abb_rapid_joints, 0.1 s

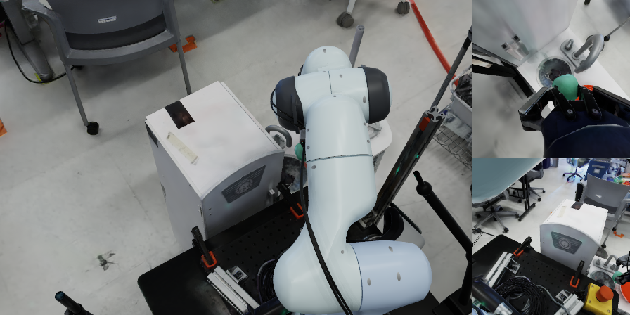R joints -23 63 -13 -96 68 144 32, 517 -308 -244, 26 29 -92, 83 -55 6, 41. Camera -154 296 1068, 48 -26 -84, -47 -88 0
MoveAbsJ [-22.9,63.4,-13.2,-95.7,68.3,143.6,32.4], vmax, fine, tool0;
g_MoveTo 41.5;

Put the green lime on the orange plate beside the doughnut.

MoveAbsJ [-20.1,62.6,-15.8,-96.9,70.4,148.3,46.6], vmax, fine, tool0;
g_MoveTo 40.6;
